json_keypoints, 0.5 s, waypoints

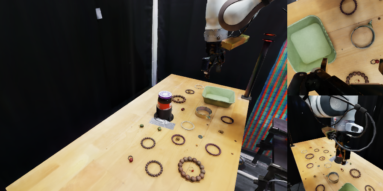R 519 -83 209, -11 -10 -99, 27 96 -13, 88. Camera 357 658 484, 55 -67 -50, -78 -63 -1
{"arm": {"points": [532.3, -70.5, 328.1, 504.5, -134.3, 216.5, 533.1, -31.5, 202.5]}}

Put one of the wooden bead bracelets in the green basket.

{"arm": {"points": [702.3, -60.8, 202.1, 672.1, -105.3, 82.0, 732.1, -16.0, 82.1]}}
